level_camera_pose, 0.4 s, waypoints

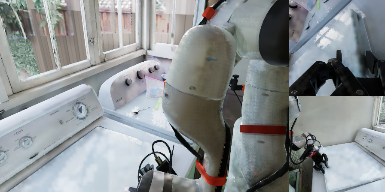R 39 573 518, 9 36 93, 57 75 -34, 46. Camera 606, 0 44 90, 100 0 0
R510643379509536593557575466046

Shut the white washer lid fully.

R517637380516534593553576463058
